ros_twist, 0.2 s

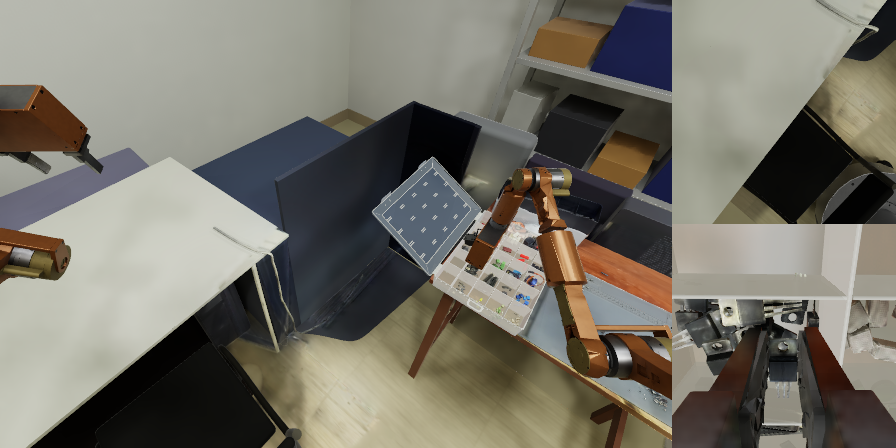R 692 -376 39, 1 0 -100, 78 -63 0, 9. L 606 456 407, 34 -2 -94, -1 -100 2, 84. Base. Camera 163 -3 728, 70 1 -72, 1 -100 0

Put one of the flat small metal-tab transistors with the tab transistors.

right_twist: {linear: {x: -0.005, y: 0.000, z: -0.010}, angular: {x: -0.01, y: 0.01, z: -0.04}}
right_gripper: {position: 0.024}
left_twist: {linear: {x: 0.000, y: 0.000, z: 0.000}, angular: {x: 0.00, y: 0.00, z: 0.00}}
left_gripper: {position: 0.084}
cmd_vel: {linear: {x: 0.000, y: 0.000}, angular: {z: 0.00}}
